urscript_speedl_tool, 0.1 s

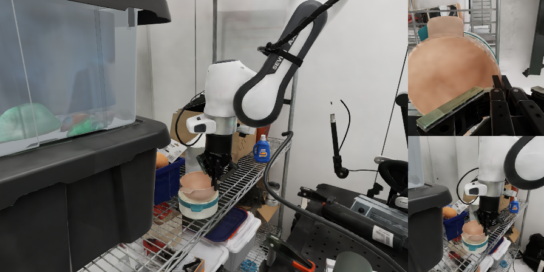R 33 351 630, -5 100 4, 81 6 -58, 5. Camera 453, 0 30 95, 100 0 0

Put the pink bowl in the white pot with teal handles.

speedl(in_tool([-0.002, 0.010, 0.036, 0.00, 0.00, 0.00]), a=5)
rq_move(255)
